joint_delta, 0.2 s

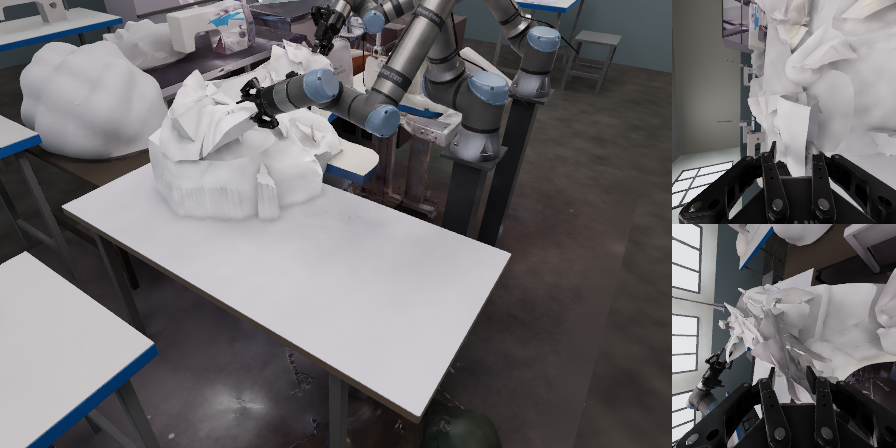R joints -54 -136 -73 -24 129 40, 664 233 296, 0 78 -63, 16 -62 -77, 52. L joints -18 -118 -115 -8 30 142, 526 757 299, 90 -3 -43, -43 -7 -90, 46. Camera -351 1600 810, 44 -66 -61, -83 -56 1

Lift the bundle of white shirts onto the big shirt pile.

R500498496501501496471 L508483489520488517475
